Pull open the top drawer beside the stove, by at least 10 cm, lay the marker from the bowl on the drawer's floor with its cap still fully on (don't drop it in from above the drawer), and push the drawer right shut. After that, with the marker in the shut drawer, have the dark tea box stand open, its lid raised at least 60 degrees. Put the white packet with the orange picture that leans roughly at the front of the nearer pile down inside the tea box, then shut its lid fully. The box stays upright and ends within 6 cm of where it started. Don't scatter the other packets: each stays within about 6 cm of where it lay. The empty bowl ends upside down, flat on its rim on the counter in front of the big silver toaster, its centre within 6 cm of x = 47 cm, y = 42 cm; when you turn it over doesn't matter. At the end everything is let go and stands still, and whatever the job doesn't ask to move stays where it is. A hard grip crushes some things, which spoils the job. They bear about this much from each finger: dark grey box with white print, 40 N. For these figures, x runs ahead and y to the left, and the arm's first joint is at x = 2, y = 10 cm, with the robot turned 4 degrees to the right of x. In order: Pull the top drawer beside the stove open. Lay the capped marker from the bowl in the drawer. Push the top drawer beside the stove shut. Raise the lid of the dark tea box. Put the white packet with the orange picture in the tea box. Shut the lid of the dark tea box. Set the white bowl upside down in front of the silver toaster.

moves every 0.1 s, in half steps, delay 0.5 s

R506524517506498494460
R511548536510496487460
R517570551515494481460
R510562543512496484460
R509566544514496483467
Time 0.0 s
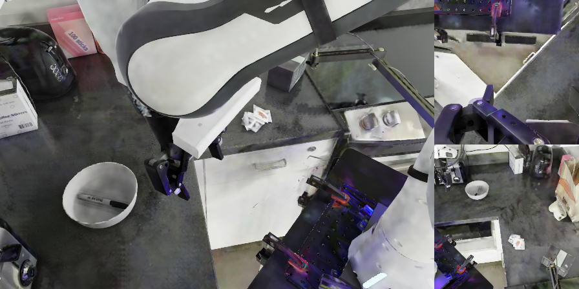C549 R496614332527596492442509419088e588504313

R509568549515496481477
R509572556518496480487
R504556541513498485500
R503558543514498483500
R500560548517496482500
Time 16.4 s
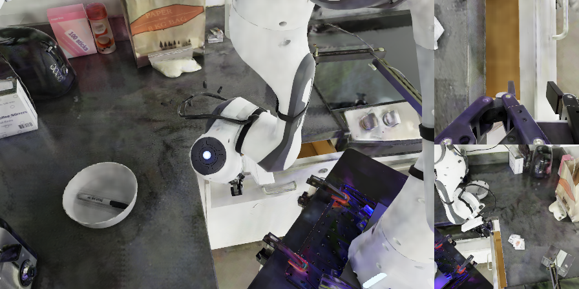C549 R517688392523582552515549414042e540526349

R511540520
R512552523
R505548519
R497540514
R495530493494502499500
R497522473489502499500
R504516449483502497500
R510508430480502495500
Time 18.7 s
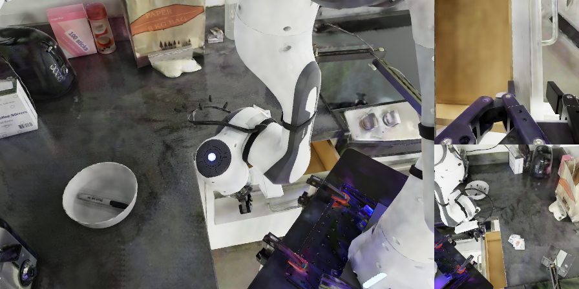C549 R523693378527589537515534407042e540527350

R508504470490500497500
R507504472492500498500
R509504473492500498500
R509504473492500498500
R508504474492500498500
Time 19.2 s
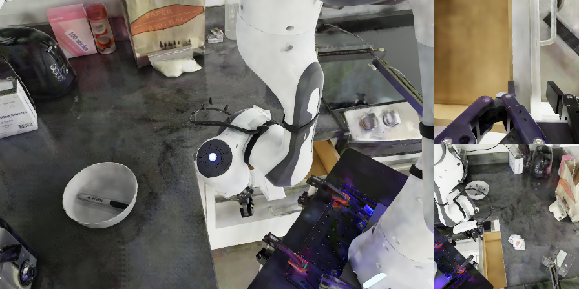C549 R523693374527590535516531406042e541526350

R506502478492500498500
R506502481494500499500
R506502481494500499500
R505502482
R505502482
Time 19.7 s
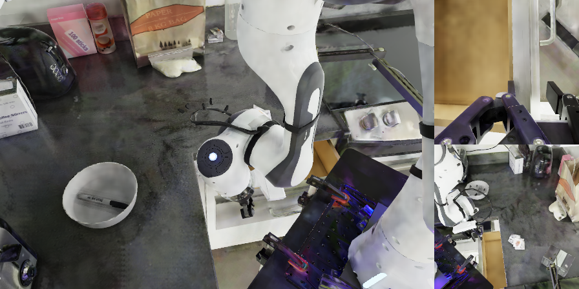C549 R523693373527590534516530406042e541526350

R506502485
R506502485
R506502485
R506502485
R498466499500500500500
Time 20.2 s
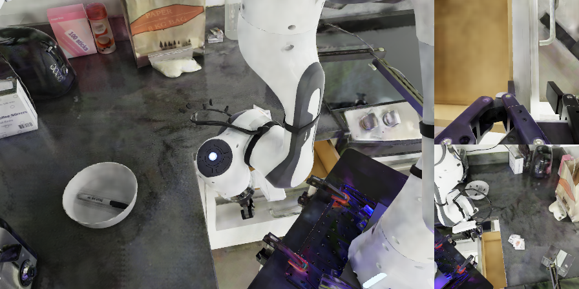C549 R524693373528590533516529406042e542526350

R493428512502500501500
R458398506502504513500
R425378503503508523500
R410386500504510525500
R413404499504510525500
R419424497502510524500
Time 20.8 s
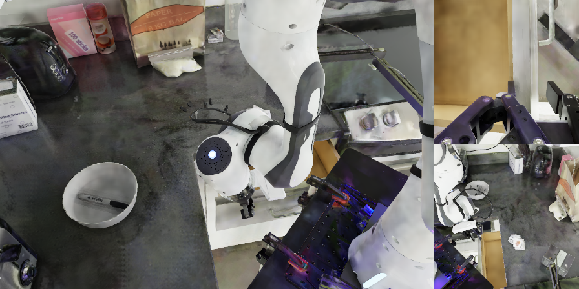C549 R524693372528591532516528405042e542526350

R443448500502508517500
R442454501500508516500
R433456501499508518500
R419452500498510520500
R430458506500508516500
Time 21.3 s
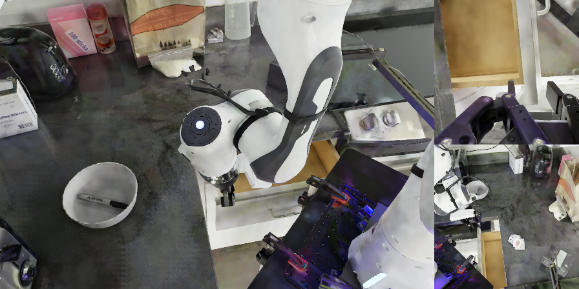C549 R509676370517594529506528404042e553515342

R425458506501508514500
R419458505499508513500
R407456502497508514500
R421464506498506512500
R419466505497506510500
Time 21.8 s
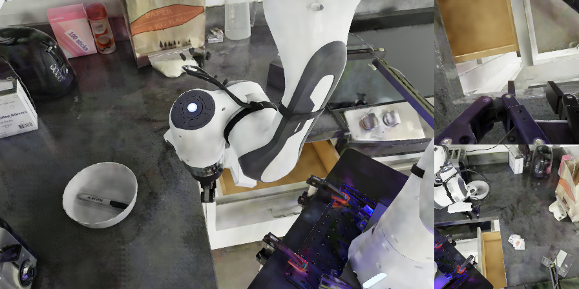C549 R498669367508596526497526404042e557513338

R416470503494508510500
R403470500492510509500
R419478505493508505500
R416484503491506504500
R414488502488508500500
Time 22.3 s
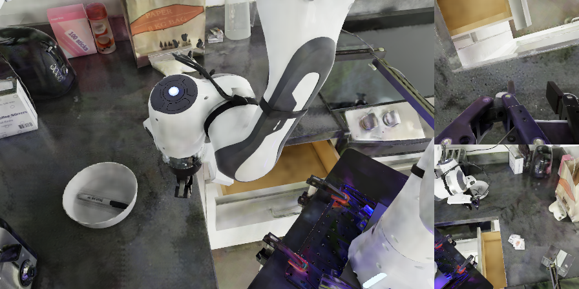C549 R483662364499597523489522403042e557512336

R403488500487508499500
R420492503490506497500
R417492501489506496500
R413492499486508497500
R407490498484508496500
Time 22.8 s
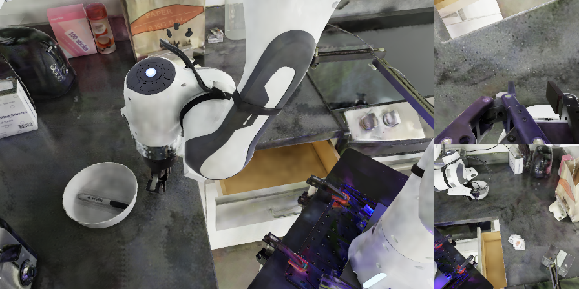C549 R469656362492598517482515403042e556513337

R419494500487506495500
R427496500489506496500
R436500500489506496500
R443500500490504494500
R451500502491504492500
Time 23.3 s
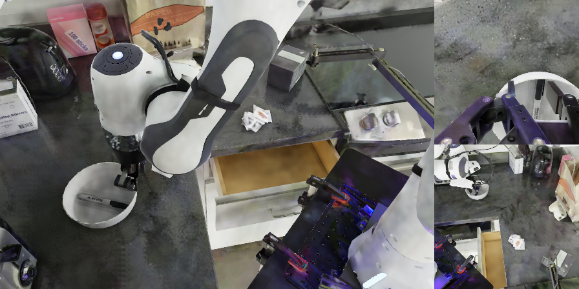C549 R456654360489599510477508403042e551515339

R457500503492502493500
R464500503492502493500
R470500504492502493500
R473500503495502493500
R475500504495502493500
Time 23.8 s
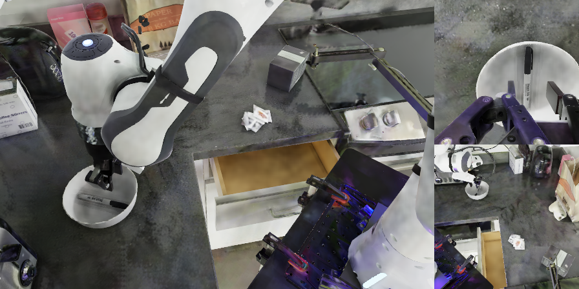C549 R443651359487599503473500404042e546520343

R476500502495500493500
R480502503495500493500
R486504504495500493500
R491504504497500494500
R494504506498500492500
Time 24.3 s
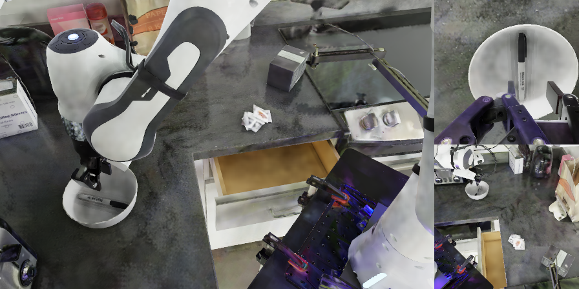C549 R438651358487599500471496404042e544522344

R497504505498500492500
R497502505498500492500
R497502505499500495500
R496502502
hold
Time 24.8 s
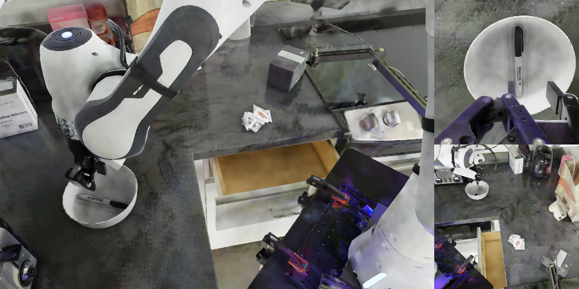C549 R435650358486599499471495405042e542523345

hold
hold
hold
hold
hold
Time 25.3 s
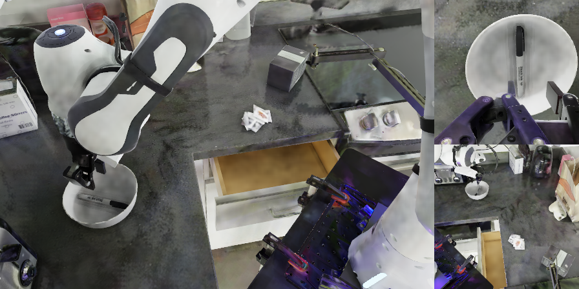C549 R434650358489599498470495405042e541524346

R503530499503496495500
R503560499503494490500
R500582500504492489500
R496568507505492491500
R493566512507494492500
R491556516507494492500
R492552514508494493500
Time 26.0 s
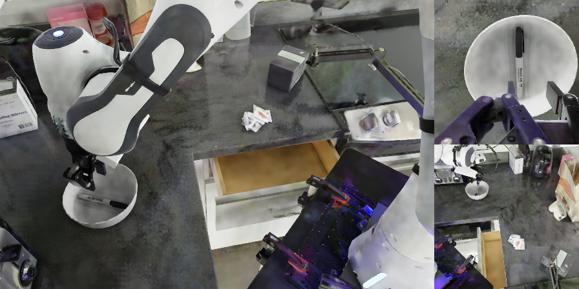C549 R435651358490599498471495405042e541525346

R493546512507494495500
R493540512507496495500
R493534512507496495500
R495524513506498497500
R495522513506498497500
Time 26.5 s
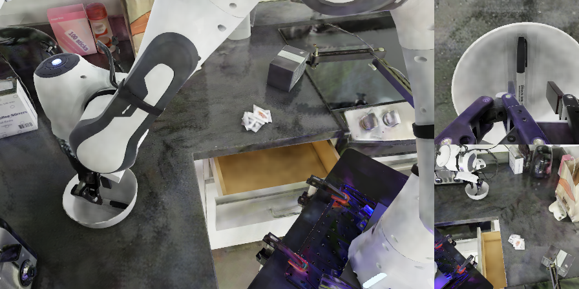C549 R436663357496600497474496403042e535531348

R497522514505498499500
R497522514507498499500
R498524512507498499500
R496520511507498499500
R496514511506500501500
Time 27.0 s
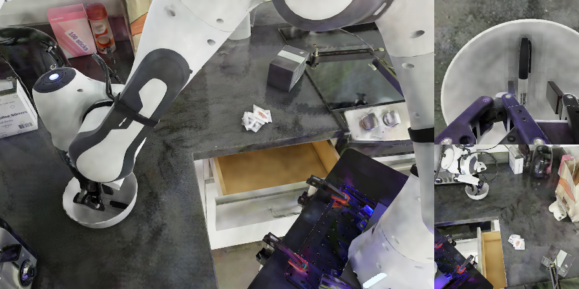C549 R435670357499600497477497403042e531535349

R494510510506500501500
R495506513506500501500
R496506511506500501500
R496506511506500501500
R495506509
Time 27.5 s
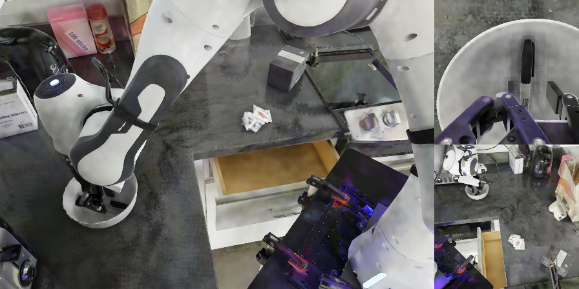C549 R435673357501600497477497403042e530537350

R495504504503502502460
R496502502503502502460
R497500501501502503461
R497500501501502503471
R498500499499500502481
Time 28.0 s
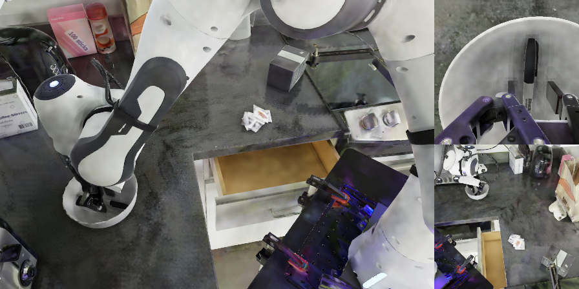C549 R435673358501600498478499403042e529538350

R500500500499500502490
R501500498499500502490
R501500498500500500490
hold
hold
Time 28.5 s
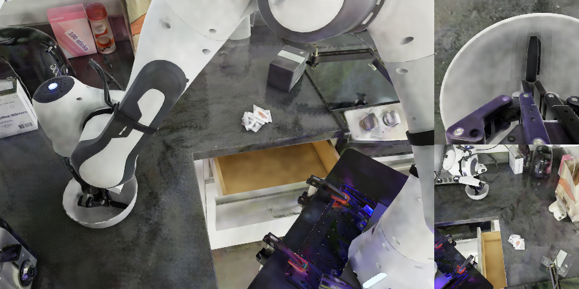C549 R434674358500600500477500403010e529538349

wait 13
R503452499499500506490
R501404498498500512490
R516364504497500517490
R534338508496502519490
R565362516500500512490
R587394522503500506490
R600426522504500500490
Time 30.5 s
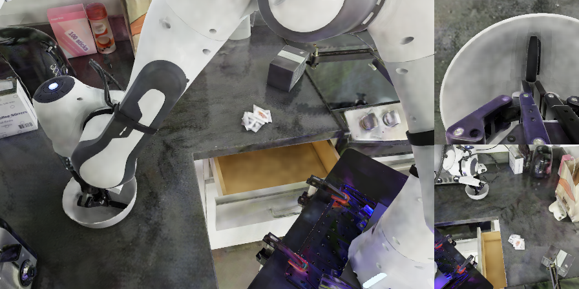C549 R434673358499600500477500403010e530537349

R580452513
R579460515500498500490
R581460516500498500490
R587458522503500499490
R569462516
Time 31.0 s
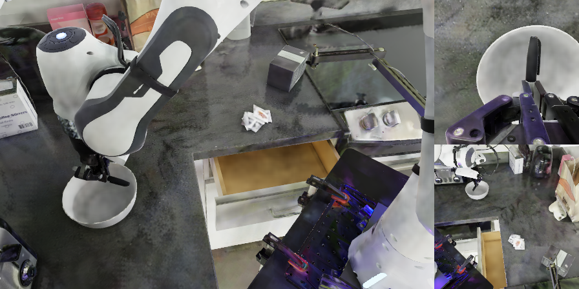C549 R440651362493600502474500403010e543523345

R573474517
R578486517498498503490
R587496524498500503490
R569494521
R566506521499500506490
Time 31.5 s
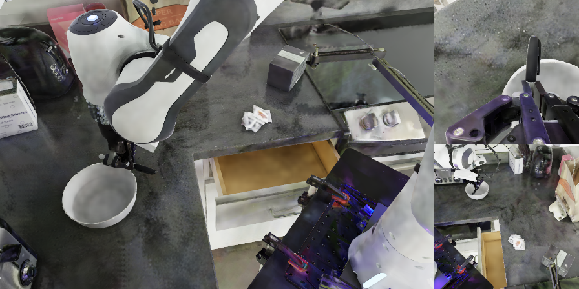C549 R455646366496600505472503404010e553515341

R564516521498498508490
R571528524495500509490
R556522523496498507490
R554528526496498507490
R551534524495498509490
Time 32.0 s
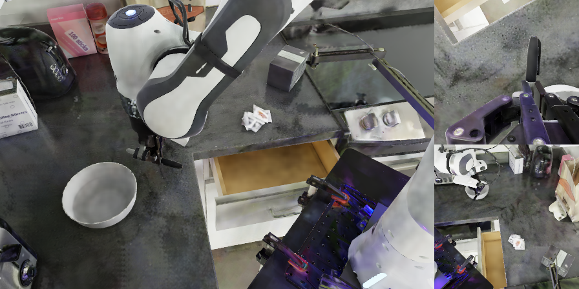C549 R469646369498600505470504405010e560511337

R557544525494500510490
R543536522495498509490
R543542525496498507490
R543546529498498508490
R548554532497498510490
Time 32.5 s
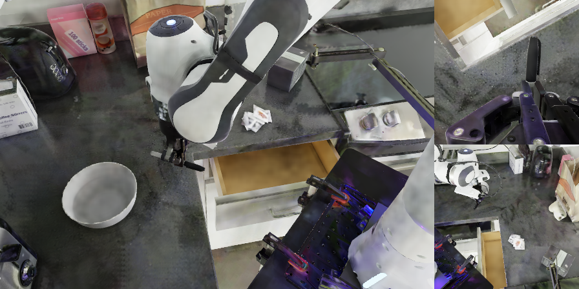C549 R481653373496600502468501405010e563510337

R539544529498498508490
R541546533499498506490
R544546536501498505490
R552550541501496505490
R542540535502494504490
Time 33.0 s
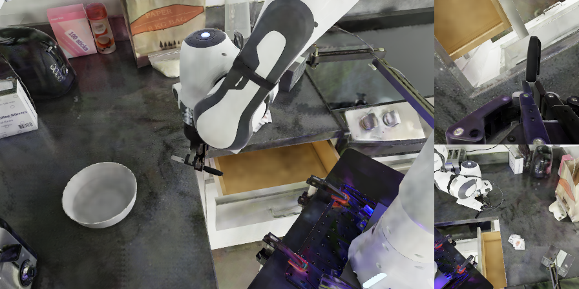C549 R492662376494600500467498406010e563511341

R545540542505494503490
R549540547508492502490
R556544551511492501490
R543534541509492500490
R543538541509494500490
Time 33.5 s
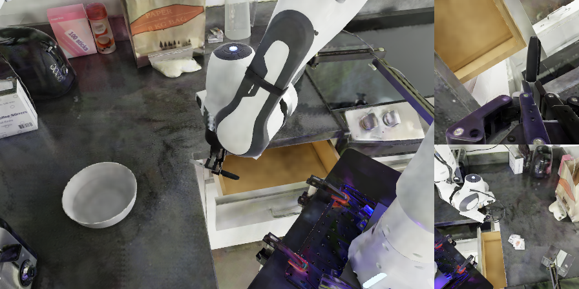C549 R501670379493600499465496406010e562513347

R544542544512494500490
R552548550512496500490
R541540542512496500490
R530554540512508500490
R520566541514520499490
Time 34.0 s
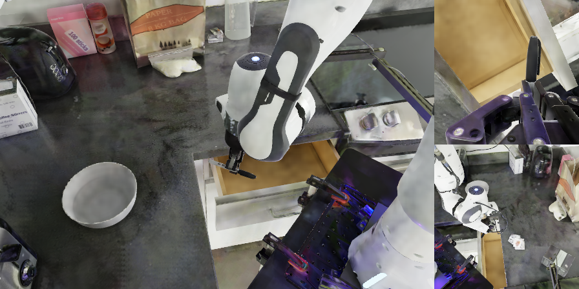C549 R514679386494600502466500406010e559517354

R511560536514522499490
R508572534514528496490
R507582536515534495490
R506594538511540497490
R504598537505538499490
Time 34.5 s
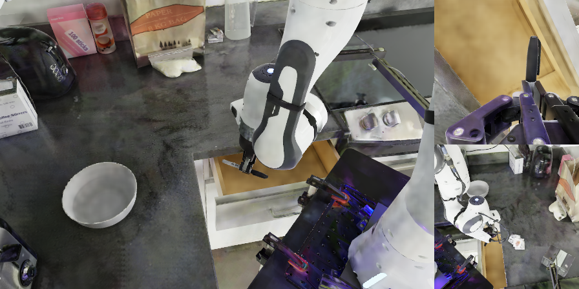C549 R524687392496600507463505407010e553523358

R501582535503530502490
R492572534500528504490
R482562531498526508490
R477554528497524510490
R478548527499522511490
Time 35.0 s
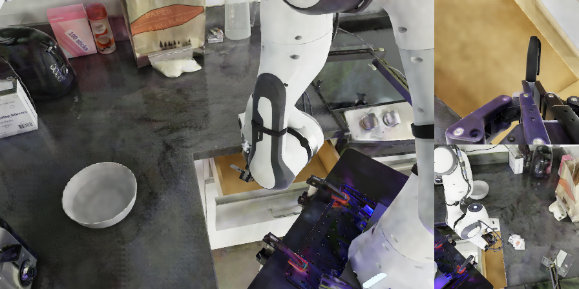C549 R527697394500599513447511416010e541533359

R480542523499518511490
R482532520500514509490
R482528515496510507490
R483526513494508503490
R484526512491508504490
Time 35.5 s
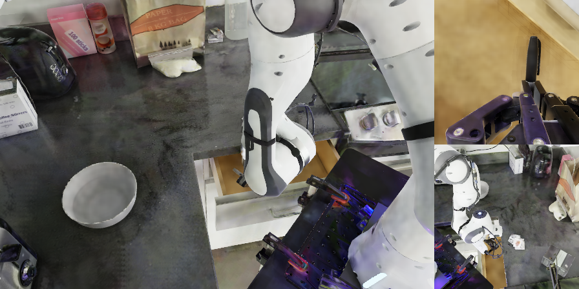C549 R529710397502599511432510427010e536545367

R485528510487506502490
R488526509488506500490
R490520510491504500490
R489514507493500501490
R488510505
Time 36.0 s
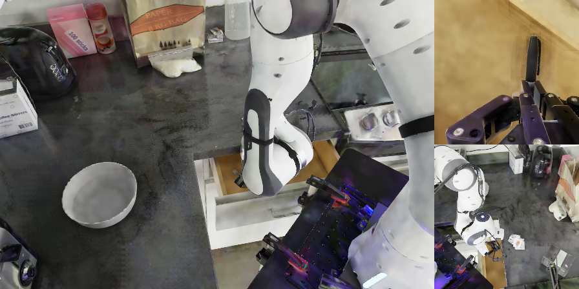C549 R528715398500600509427506432010e538549372

R488510505
R490508506
R493508508
R496506507
R500504504
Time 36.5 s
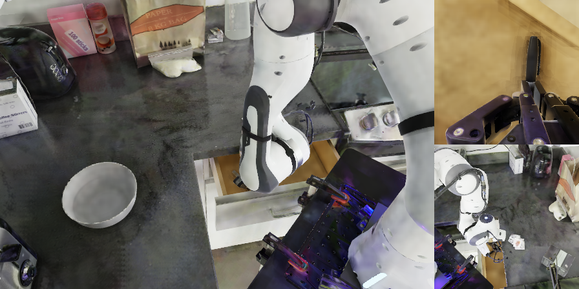C549 R527717398500600506425503434010e540551375

hold
hold
hold
hold
hold
